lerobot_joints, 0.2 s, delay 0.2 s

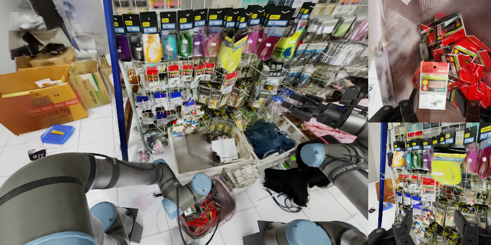R joints -85 -66 -129 3 133 -8, 410 -302 897, 67 73 -13, 74 -67 0, 72. L joints -142 -95 -138 -38 91 7, 126 16 396, 0 -1 -100, -86 -51 0, 64. Camera -83 75 1274, 66 3 -75, 8 -100 2
{"right_j1.pos": -85.4, "right_j2.pos": -65.5, "right_j3.pos": -129.4, "right_j4.pos": 3.1, "right_j5.pos": 133.4, "right_j6.pos": -8.2, "right_grip.pos": 82, "left_j1.pos": -141.5, "left_j2.pos": -94.7, "left_j3.pos": -138.3, "left_j4.pos": -37.9, "left_j5.pos": 91.0, "left_j6.pos": 7.3, "left_grip.pos": 73}

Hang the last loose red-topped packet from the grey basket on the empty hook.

{"right_j1.pos": -85.4, "right_j2.pos": -65.5, "right_j3.pos": -129.4, "right_j4.pos": 3.1, "right_j5.pos": 133.4, "right_j6.pos": -8.2, "right_grip.pos": 83, "left_j1.pos": -142.6, "left_j2.pos": -104.7, "left_j3.pos": -136.9, "left_j4.pos": -32.3, "left_j5.pos": 92.8, "left_j6.pos": 9.9, "left_grip.pos": 74}
